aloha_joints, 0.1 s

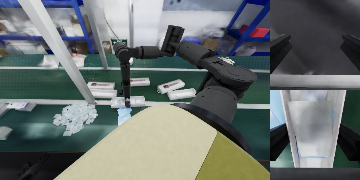R joints -6 63 13 -97 87 100 17, 407 -251 69, -2 3 -100, 79 -61 -3, 67. L joints -79 -91 105 -100 18 45 -22, 588 402 -173, 72 -1 -69, 2 -100 3, 78. Torso joints 0. Base. Head -42 49. Camera 101 -42 609, 49 -45 -75, -67 -74 0
[-1.380, -1.594, 1.825, -1.751, 0.313, 0.791, -0.381, 1.00, -0.109, 1.094, 0.231, -1.696, 1.524, 1.741, 0.298, 0.87, 0.000, 0.000, 0.000, 0.000, -0.740, 0.850]

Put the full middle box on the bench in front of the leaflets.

[-1.380, -1.594, 1.825, -1.751, 0.313, 0.791, -0.381, 1.00, -0.083, 1.291, 0.173, -1.667, 1.528, 1.701, 0.499, 0.81, 0.000, 0.000, 0.000, 0.000, -0.739, 0.849]
